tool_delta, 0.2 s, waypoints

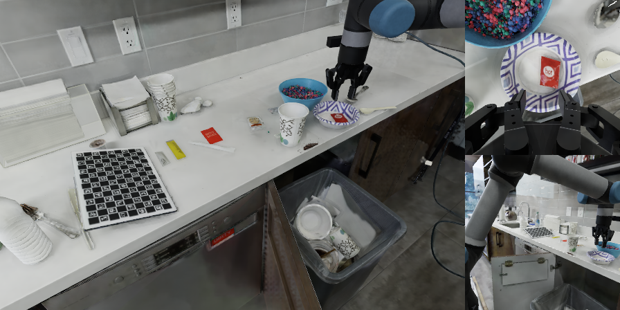R 329 414 773, 1 100 -1, 99 0 16, 43. Camera 524, -3 64 77, 100 5 0

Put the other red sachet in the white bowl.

R534414499500500500501
